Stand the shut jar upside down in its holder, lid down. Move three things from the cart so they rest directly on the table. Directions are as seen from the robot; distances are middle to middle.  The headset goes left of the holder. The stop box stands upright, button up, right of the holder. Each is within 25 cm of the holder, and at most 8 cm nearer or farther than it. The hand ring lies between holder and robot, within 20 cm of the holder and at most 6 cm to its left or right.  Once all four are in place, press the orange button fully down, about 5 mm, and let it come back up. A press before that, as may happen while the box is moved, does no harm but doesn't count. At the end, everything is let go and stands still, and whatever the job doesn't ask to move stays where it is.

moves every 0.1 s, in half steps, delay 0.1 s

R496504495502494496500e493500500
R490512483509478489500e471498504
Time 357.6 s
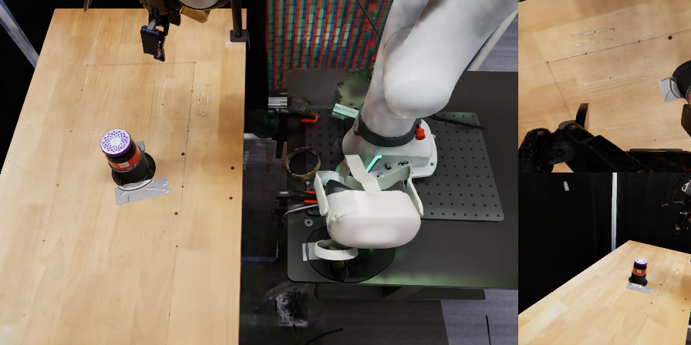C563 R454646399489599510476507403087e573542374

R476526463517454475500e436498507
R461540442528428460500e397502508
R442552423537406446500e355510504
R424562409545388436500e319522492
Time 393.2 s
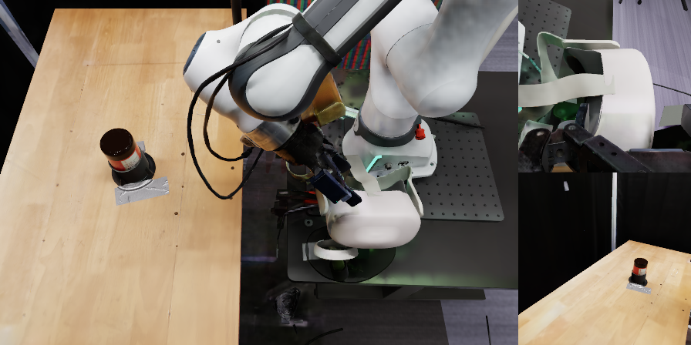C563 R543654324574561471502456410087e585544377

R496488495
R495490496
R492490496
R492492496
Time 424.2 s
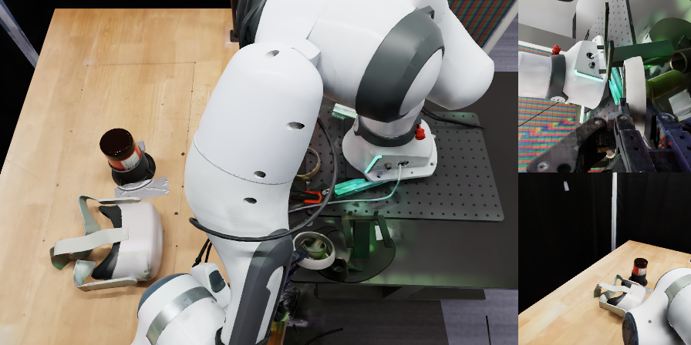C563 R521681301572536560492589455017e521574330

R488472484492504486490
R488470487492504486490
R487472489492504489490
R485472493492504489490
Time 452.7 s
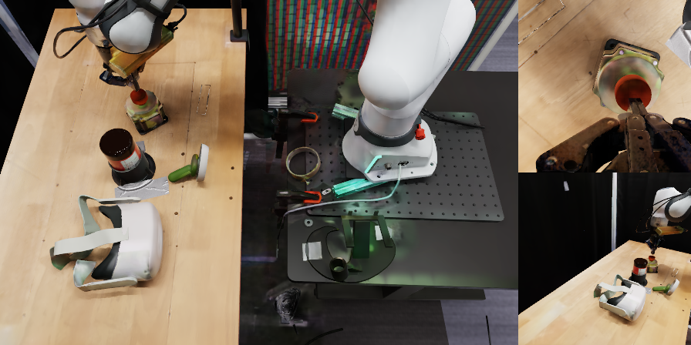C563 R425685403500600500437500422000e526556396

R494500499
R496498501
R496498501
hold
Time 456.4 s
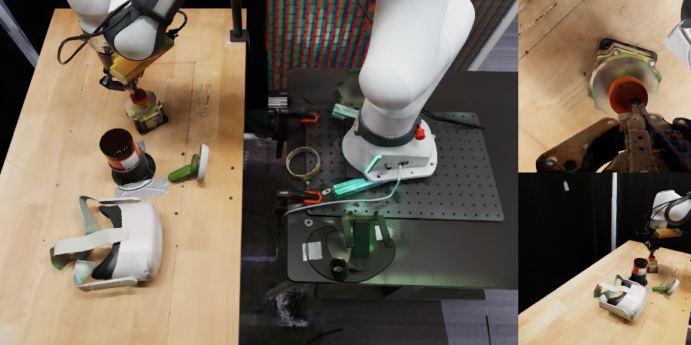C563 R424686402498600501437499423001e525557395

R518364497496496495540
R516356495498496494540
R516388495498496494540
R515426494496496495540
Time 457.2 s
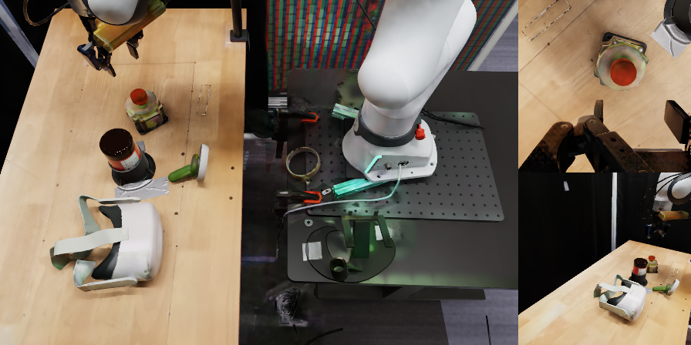C563 R425666402498600502436500423066e535550388

R510484493495496496517
R504484495498498497508
R500486497
R499490498
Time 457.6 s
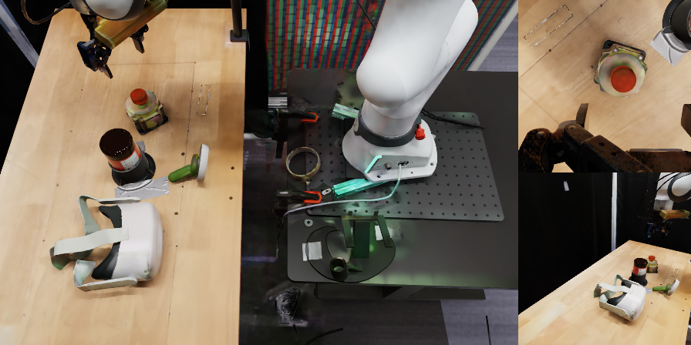C563 R427664401500600500437500422087e535550389

hold
hold
hold
hold
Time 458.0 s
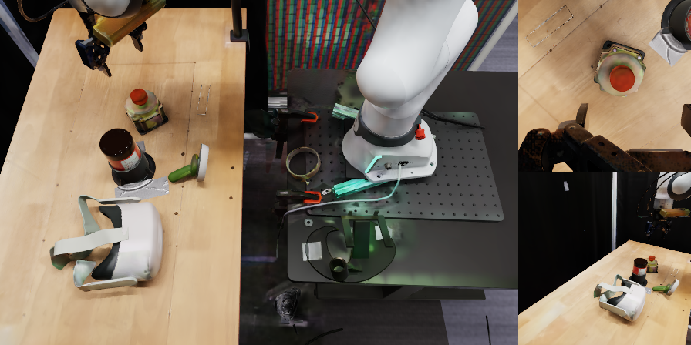C563 R427663401500600500438500422087e536550388

hold
hold
hold
hold
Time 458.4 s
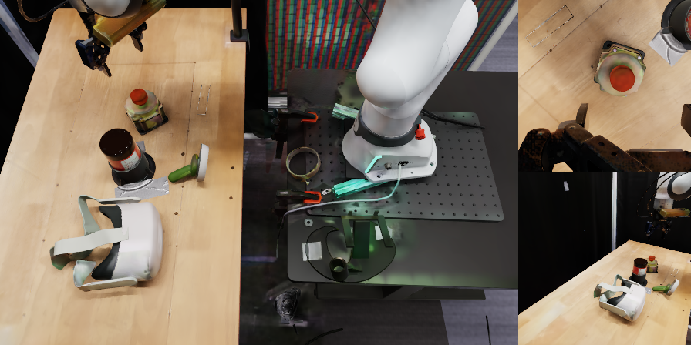C563 R427663401500600500438500422087e536550388

hold
hold
hold
hold
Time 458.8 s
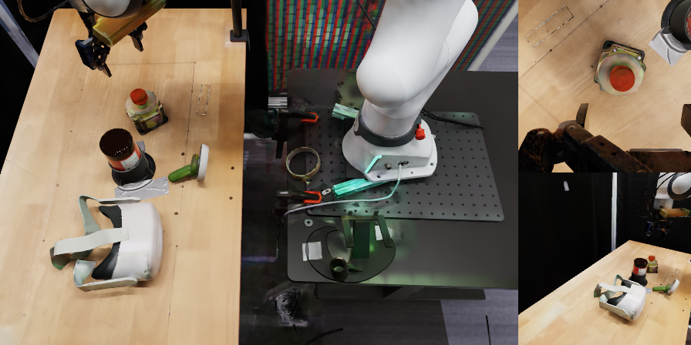C563 R427663401500600500438500422087e536550388

hold
hold
hold
hold
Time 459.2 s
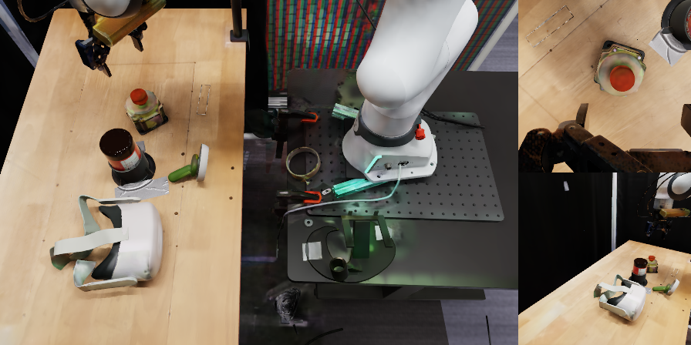C563 R427663401500600500438500422087e536550388

done
